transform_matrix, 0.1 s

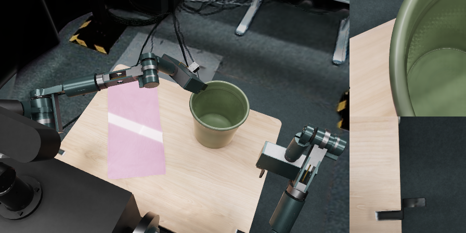R 419 -425 191, -2 -1 -100, -1 -100 1, 80. L 644 -69 239, 52 -40 -76, -49 -86 12, 57. Camera -42 -280 1126, 49 22 -84, 41 -91 0
right matrix: 1.000 -0.006 -0.018 0.419 -0.006 -1.000 -0.009 -0.425 -0.018 0.009 -1.000 0.191; gripper: 0.080
left matrix: 0.701 -0.490 0.518 0.644 -0.307 -0.863 -0.400 -0.069 0.644 0.121 -0.756 0.239; gripper: 0.057

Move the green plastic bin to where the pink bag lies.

right matrix: 1.000 -0.006 -0.019 0.419 -0.007 -1.000 -0.009 -0.425 -0.019 0.009 -1.000 0.191
left matrix: 0.701 -0.490 0.518 0.653 -0.307 -0.863 -0.401 -0.072 0.644 0.122 -0.755 0.211; gripper: 0.047
